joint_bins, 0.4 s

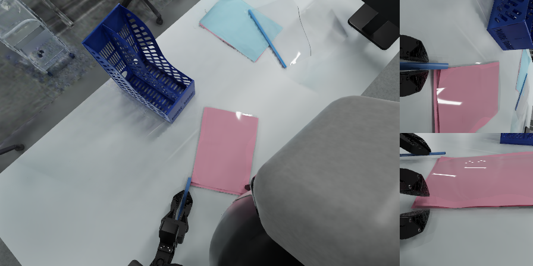R joints 67 -24 11 -132 -71 21 -9, 68 -47 19, 42 57 -71, -41 -57 -71, 22. L joints 57 69 -26 -120 22 -18 18, 146 175 28, 62 -54 -57, -64 -77 3, 12. Camera 158 112 860, 20 -9 -98, -41 -91 0

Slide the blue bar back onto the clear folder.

127 128 129 127 128 128 127 62 128 127 128 129 128 128 127 0
